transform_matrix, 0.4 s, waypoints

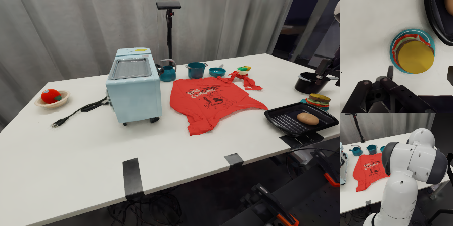R 375 -455 106, -8 12 -99, 50 87 7, 79. Camera 159 382 404, 72 -30 -62, -41 -91 -3
matrix: -0.865 0.496 -0.080 0.375 0.485 0.866 0.122 -0.455 0.129 0.067 -0.989 0.106; gripper: 0.079

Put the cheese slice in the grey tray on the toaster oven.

matrix: -0.865 0.496 -0.079 0.372 0.486 0.866 0.117 -0.448 0.126 0.063 -0.990 0.068
